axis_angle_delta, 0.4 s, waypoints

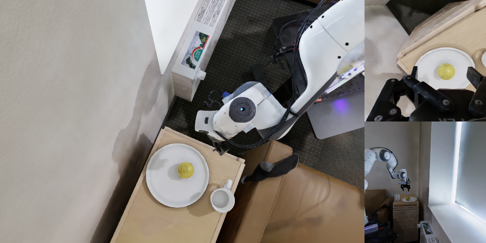R 667 183 392, 20 3 -98, -29 96 -2, 88. Camera 797 292 1451, -5 -18 -98, -96 29 0

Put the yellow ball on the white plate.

position: 0.5 0.7 0.3; rotation: 0.88 -0.18 0.43 2.4
